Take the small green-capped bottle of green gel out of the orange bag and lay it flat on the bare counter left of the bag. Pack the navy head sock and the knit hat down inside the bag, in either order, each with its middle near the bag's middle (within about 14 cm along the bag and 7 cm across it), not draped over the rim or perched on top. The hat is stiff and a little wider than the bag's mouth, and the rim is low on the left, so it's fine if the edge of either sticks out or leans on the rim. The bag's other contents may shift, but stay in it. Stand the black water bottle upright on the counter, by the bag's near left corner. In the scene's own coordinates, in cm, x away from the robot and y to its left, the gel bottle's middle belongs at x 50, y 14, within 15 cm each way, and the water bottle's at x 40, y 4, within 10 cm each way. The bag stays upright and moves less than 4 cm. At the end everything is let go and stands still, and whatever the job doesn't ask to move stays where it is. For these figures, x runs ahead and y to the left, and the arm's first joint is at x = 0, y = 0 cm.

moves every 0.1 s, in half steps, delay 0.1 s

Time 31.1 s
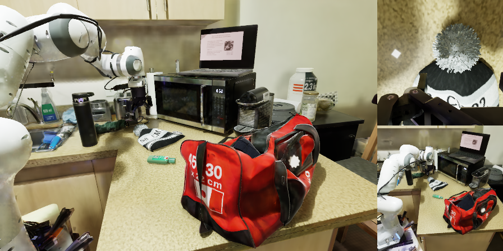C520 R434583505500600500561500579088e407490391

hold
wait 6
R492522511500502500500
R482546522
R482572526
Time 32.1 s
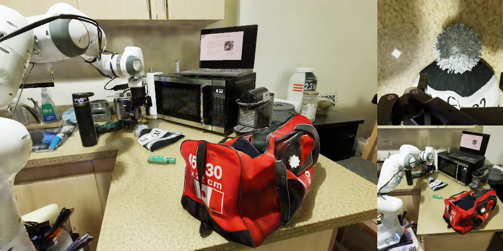C520 R434584505500600499561501579088e407491391

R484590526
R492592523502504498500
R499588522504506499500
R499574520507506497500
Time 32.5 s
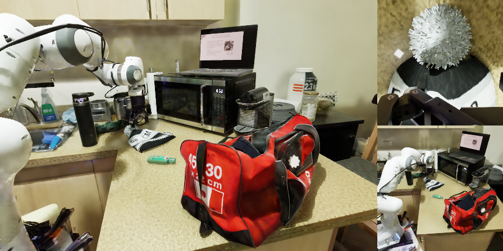C520 R431596506499600497560503580088e407496394

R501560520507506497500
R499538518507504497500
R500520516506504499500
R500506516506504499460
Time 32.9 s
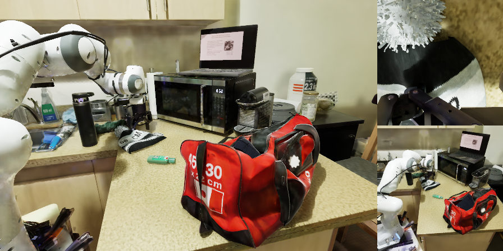C520 R432605506499600497561503579088e407500397

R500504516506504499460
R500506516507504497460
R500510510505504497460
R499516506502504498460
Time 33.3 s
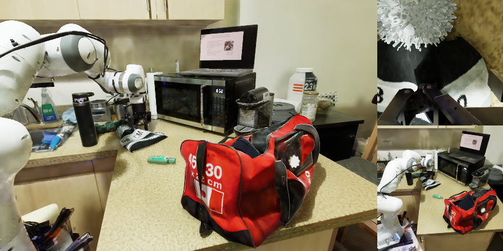C520 R431603508499600499561502579061e407501397

R500520502502504498460
R500524500500504498460
R499526494498504498463
R497500491498502498472
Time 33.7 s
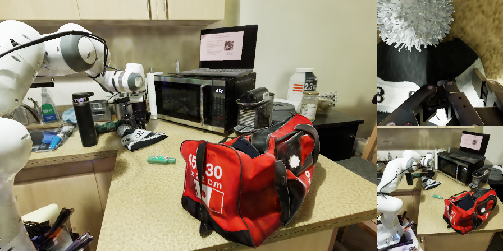C520 R432602510499600501561500579023e407500396

R498474490496502499482
R498446486496502499491
R499418484
R506390475
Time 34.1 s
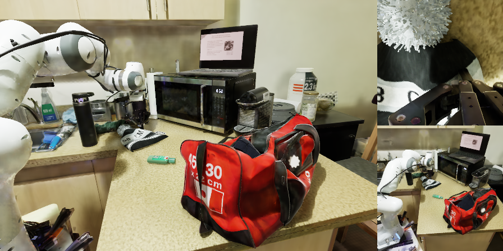C520 R432599510499600501561500579000e407499396

R511372467
R522366453
R527366443
R528382438
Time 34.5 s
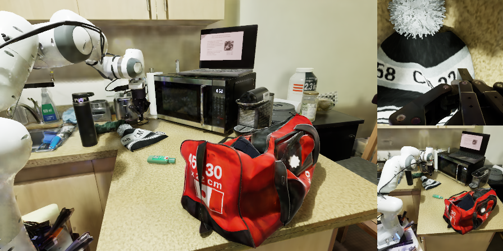C520 R433583509499600502562499578000e407493393

R527396433
R517432442
R509460453494498497500
R504482462494496497500
